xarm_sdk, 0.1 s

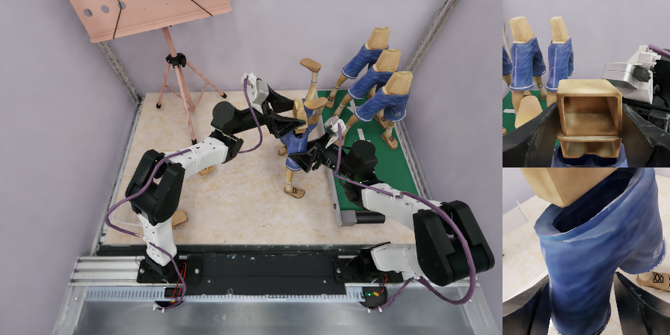R 324 -98 195, 59 81 -1, 77 -57 -28, 59. L 357 -89 327, 8 -95 31, -100 -9 0, 57. Camera -117 19 860, 50 3 -87, 0 -100 -4
right.set_servo_cartesian([324.0, -98.0, 194.9, -91.6, -73.9, -34.6])
right.set_gripper_position(539)
left.set_servo_cartesian([357.2, -88.6, 327.2, 0.8, -71.6, 94.3])
left.set_gripper_position(523)

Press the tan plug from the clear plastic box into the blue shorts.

right.set_servo_cartesian([324.2, -98.0, 194.9, -91.5, -73.9, -34.8])
right.set_gripper_position(166)
left.set_servo_cartesian([357.1, -88.7, 316.5, -0.5, -71.4, 95.5])
left.set_gripper_position(149)
